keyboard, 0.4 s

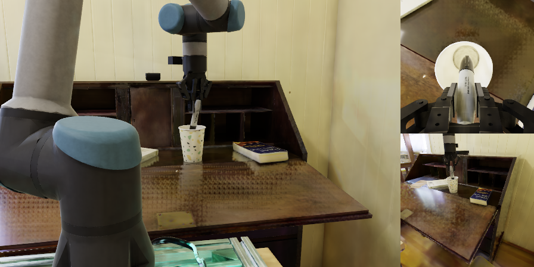R -17 102 1035, 0 100 0, 74 0 67, 19. Camera 280, 0 18 98, 100 0 0

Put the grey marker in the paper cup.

> a2 f22 w2 x19
